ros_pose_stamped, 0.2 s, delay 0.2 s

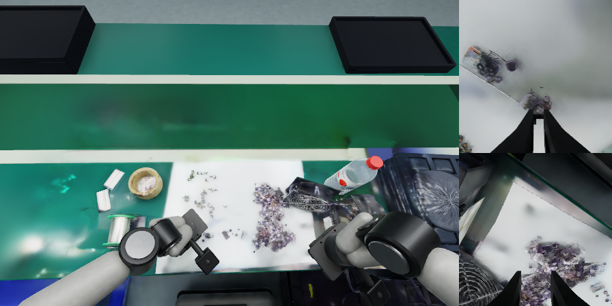R 378 -222 122, 0 0 -100, -55 83 0, 22. L 424 103 26, -1 1 -100, -67 74 1, 7. Camera 377 3 666, 43 -3 -90, -2 -100 2
right_pose: {position: {x: 0.3781, y: -0.2223, z: 0.1222}, orientation: {x: 0.289, y: -0.957, z: -0.002, w: 0.002}}
right_gripper: {position: 0.0219}
left_pose: {position: {x: 0.4236, y: 0.1030, z: 0.0260}, orientation: {x: 0.359, y: -0.933, z: -0.005, w: 0.005}}
left_gripper: {position: 0.0074}

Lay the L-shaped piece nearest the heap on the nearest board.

right_pose: {position: {x: 0.3783, y: -0.2220, z: 0.1222}, orientation: {x: 0.289, y: -0.957, z: -0.002, w: 0.001}}
right_gripper: {position: 0.0229}
left_pose: {position: {x: 0.4248, y: 0.0995, z: 0.0240}, orientation: {x: 0.356, y: -0.934, z: -0.001, w: 0.002}}
left_gripper: {position: 0.0016}
